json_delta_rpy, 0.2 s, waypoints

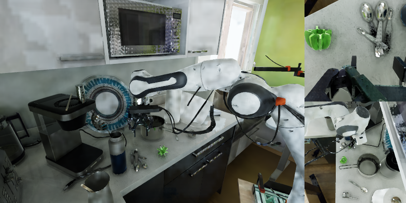R 688 -69 122, -11 19 -98, 81 59 2, 61. Camera 331 525 586, 41 -84 -36, -90 -43 -1

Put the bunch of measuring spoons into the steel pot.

{"arm": {"position": {"x": 23.3, "y": 18.5, "z": -19.7}, "rotation": {"roll": 0.9, "pitch": 1.7, "yaw": -0.5}, "grip": 0.71}}
